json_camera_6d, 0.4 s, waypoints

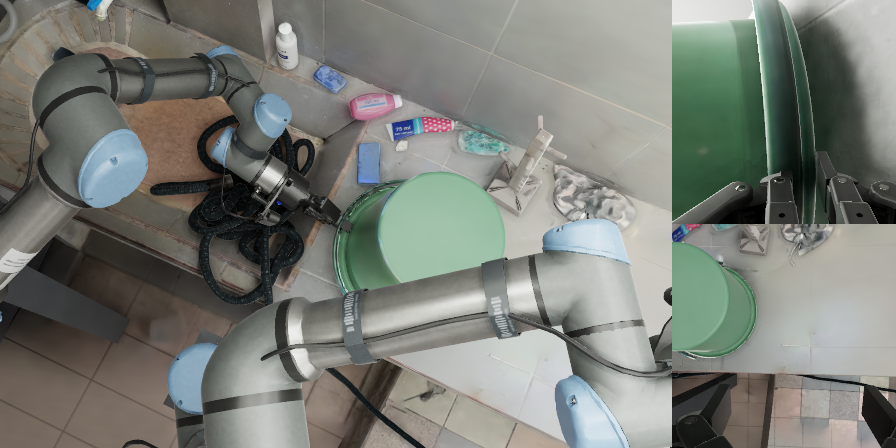R 378 164 938, 4 1 100, 90 43 -4, 87. L 18 5 1542, 80 55 22, -31 7 95, 19. Camera 1535, 2 -26 -97
{"right": {"position": [0.378, 0.164, 0.938], "rotation": [0.429, -0.903, -0.006, 0.902, 0.429, -0.036], "gripper": 0.087}, "left": {"position": [0.018, 0.005, 1.542], "rotation": [-0.510, 0.830, -0.227, -0.306, 0.072, 0.949], "gripper": 0.019}}

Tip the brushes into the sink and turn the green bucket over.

{"right": {"position": [0.378, 0.164, 0.938], "rotation": [0.430, -0.903, -0.007, 0.902, 0.430, -0.035], "gripper": 0.087}, "left": {"position": [0.017, 0.007, 1.548], "rotation": [-0.509, 0.827, -0.239, -0.333, 0.067, 0.941], "gripper": 0.000}}
